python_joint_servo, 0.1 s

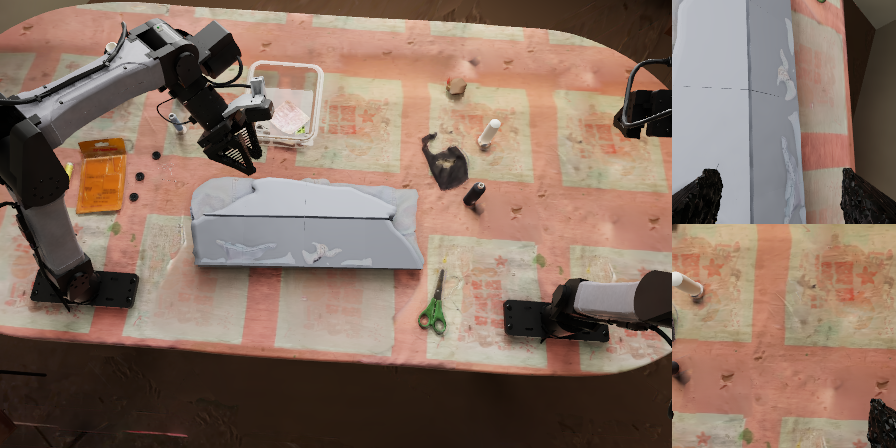R joints -13 77 98 -85 -7 -13, 273 -506 304, 44 2 -90, 2 -100 -2, 94. L joints -38 111 100 -77 49 39, 213 134 195, -46 -60 -66, -83 1 56, 60. Camera -168 -28 945, 34 1 -94, 7 -100 2
right.servo_j([-0.236, 1.351, 1.715, -1.487, -0.121, -0.224])
right.gripper.move(0.094)
left.servo_j([-0.670, 1.939, 1.743, -1.337, 0.849, 0.679])
left.gripper.move(0.060)

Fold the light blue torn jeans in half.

left.servo_j([-0.668, 1.910, 1.702, -1.264, 0.773, 0.637])
